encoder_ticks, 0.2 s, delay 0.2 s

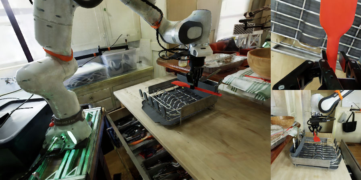R joints -16 26 24 -105 -13 127 69, 633 70 182, -3 1 -100, 82 57 -2, 26. Camera 293 -541 503, 4 90 -43, 99 -10 -12
1870,2341,2322,857,1897,3492,2839,26

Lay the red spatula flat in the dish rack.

1951,2347,2315,876,1887,3492,3028,0
